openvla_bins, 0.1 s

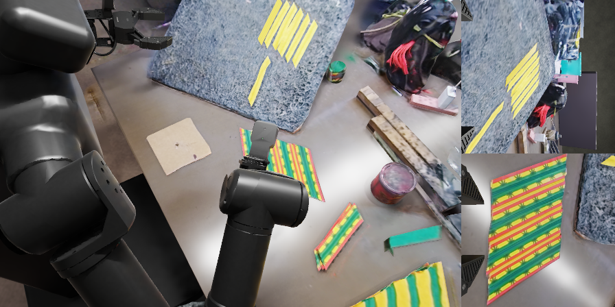R 106 71 862, 26 6 96, 94 23 -27, 61. L -174 -382 1016, 93 -12 36, 30 82 -48, 108. Camera 885, -1 -51 -86

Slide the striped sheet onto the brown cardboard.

127 124 131 123 125 125 142 126 124 129 129 127 128 255
